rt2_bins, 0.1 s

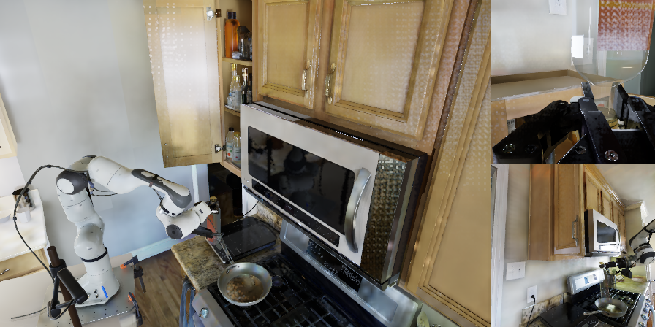R 578 -61 429, 66 73 -17, -74 68 1, 26. Camera 268 -1373 1243, 31 86 -41, 94 -35 -1

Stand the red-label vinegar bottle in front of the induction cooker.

0 126 126 117 128 128 128 255
